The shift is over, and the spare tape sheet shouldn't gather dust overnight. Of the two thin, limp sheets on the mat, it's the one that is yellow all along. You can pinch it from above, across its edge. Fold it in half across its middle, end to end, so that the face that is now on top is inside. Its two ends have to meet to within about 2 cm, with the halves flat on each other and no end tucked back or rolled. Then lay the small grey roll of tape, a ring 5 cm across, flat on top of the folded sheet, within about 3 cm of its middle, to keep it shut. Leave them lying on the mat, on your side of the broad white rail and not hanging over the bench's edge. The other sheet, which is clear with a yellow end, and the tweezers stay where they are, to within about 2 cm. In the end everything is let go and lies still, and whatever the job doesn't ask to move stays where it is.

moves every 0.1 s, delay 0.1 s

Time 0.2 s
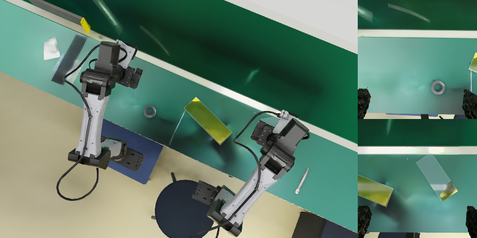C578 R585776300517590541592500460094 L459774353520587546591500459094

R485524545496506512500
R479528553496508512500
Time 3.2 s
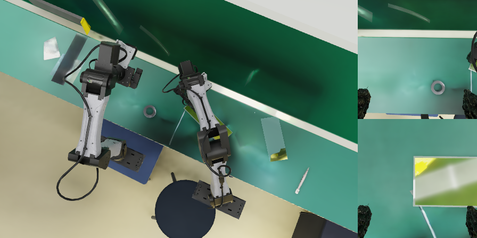C578 R517839341500600497572498431094 L459774353520587546591500459094

hold
hold
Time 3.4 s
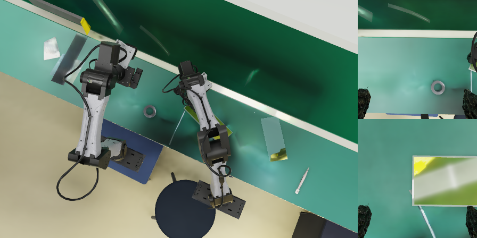C578 R517839340500600497572498431094 L459774353520587546591500459094

hold
R499506499500500501460
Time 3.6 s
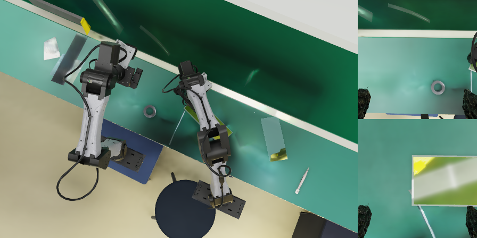C578 R517839340500600497572498431094 L459774353520587546591500459094

R498512498500500501460
R497520497500500501460
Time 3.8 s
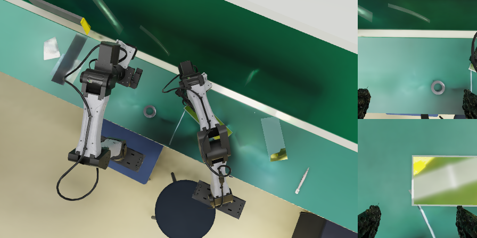C578 R517839340500600497572498431055 L459774353520587546591500459094

R496527497500500501475
R495522501502500501485
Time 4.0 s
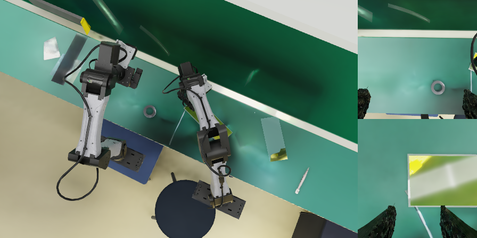C578 R517842338501600495572496431033 L459774353520587546591500459094

R496521505503500501500
R496520506503501502500
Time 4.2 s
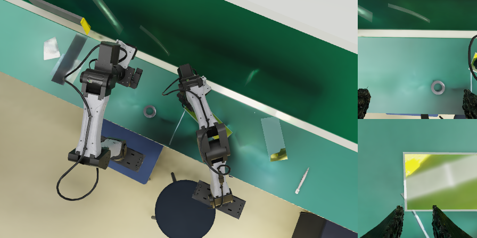C578 R517844338501600495572496431031 L459774353520587546591500459094

R498518505503501501500
R498518504
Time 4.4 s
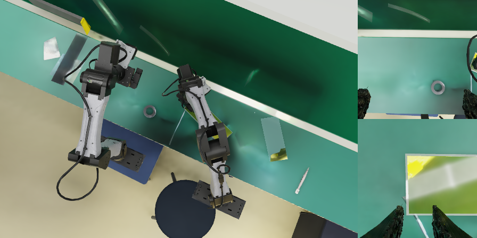C578 R517846338501600495572496431031 L459774353520587546591500459094

R498516504
R498514504
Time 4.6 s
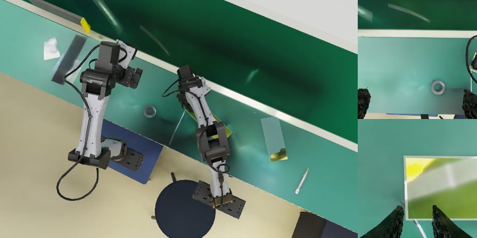C578 R517848338501600495572496431031 L459774353520587546591500459094

R498512504
R498510503
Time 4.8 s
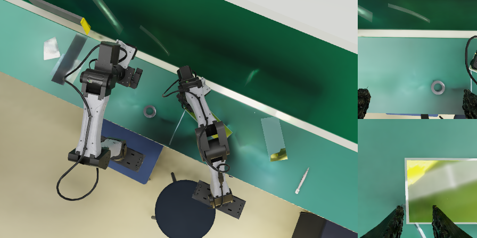C578 R517849339501600496572496431031 L459774353520587546591500459094

R498508503
R499507502
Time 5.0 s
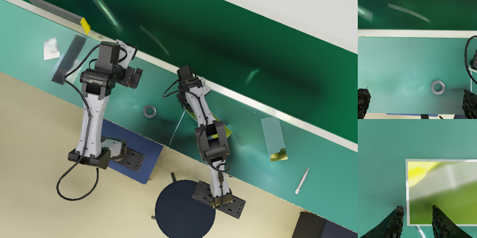C578 R517849339501600496572497431031 L459774353520587546591500459094

R499503502501500501492
R499498502501500501492
